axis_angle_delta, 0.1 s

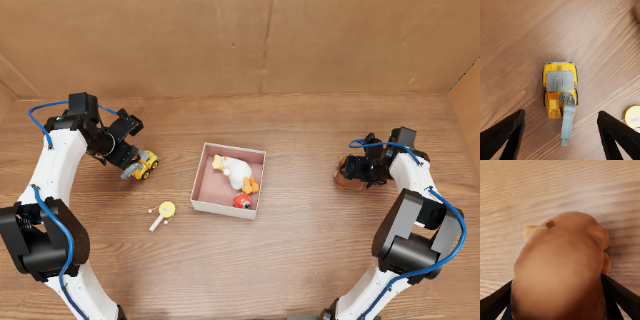R 421 -385 60, 33 22 -92, -8 -96 -26, 68. L 462 276 134, 27 -22 -94, -61 -79 1, 67. Camera 51 -33 903, 44 -1 -90, -2 -100 0

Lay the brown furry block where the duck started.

right position: -0.3 0.0 -0.7; rotation: 0.07 0.95 -0.30 0.9; gripper: 9.3
left position: 0.0 0.0 0.0; rotation: 0.07 0.38 0.92 0.1; gripper: 6.8
